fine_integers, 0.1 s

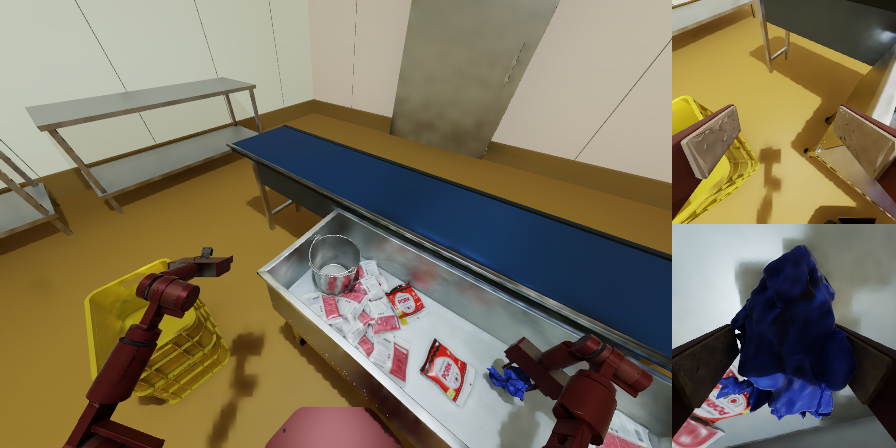R 313 -592 93, 0 0 -100, -87 -50 0, 63. L 600 409 321, 76 1 -64, 1 -100 -1, 74. Base. Camera 129 0 932, 73 0 -68, 0 -100 0
31310,-59177,9265,27168,-15717,-36,6272,60027,40897,32139,-28394,-154,-13200,7398,0,0,0

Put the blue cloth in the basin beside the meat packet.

31484,-58865,9365,27210,-15645,12,6232,60017,40916,32140,-28385,-160,-13212,7398,-2,0,-2
